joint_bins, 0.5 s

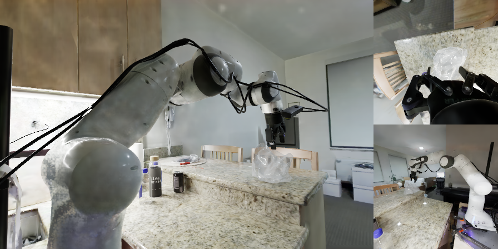R joints -2 39 -4 -61 4 116 -86, 812 -59 288, 27 -1 -96, -95 14 -27, 88. Camera -103 -344 381, 72 69 3, 69 -72 -3

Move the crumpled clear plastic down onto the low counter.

128 137 128 131 129 134 129 255
